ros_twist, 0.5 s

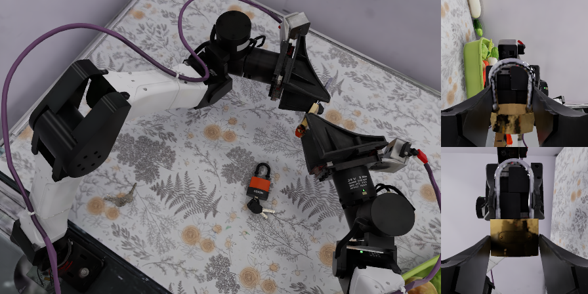R 425 -6 209, 70 71 4, 5 0 -100, 57. L 476 4 212, 26 -96 1, -5 -1 100, 46. Camera 139 -6 762, 29 19 -94, 54 -84 0

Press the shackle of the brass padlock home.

right_twist: {linear: {x: 0.001, y: -0.002, z: -0.001}, angular: {x: 0.01, y: 0.00, z: -0.01}}
right_gripper: {position: 0.016}
left_twist: {linear: {x: -0.001, y: -0.003, z: 0.000}, angular: {x: 0.00, y: 0.00, z: 0.00}}
left_gripper: {position: 0.001}
